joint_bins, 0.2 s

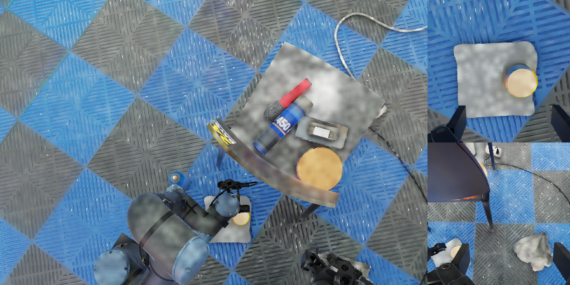R joints -73 -55 -112 -76 82 14, 378 -296 320, 47 -1 -88, -1 -100 1, 87. L joints -100 -122 -138 -10 90 -41, 364 28 -215, 0 0 -100, 50 -86 0, 87. Camera 319 -59 1617, 13 15 -98, 53 -84 -6

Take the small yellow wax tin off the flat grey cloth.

128 128 128 128 128 128 254 117 99 140 145 128 113 255
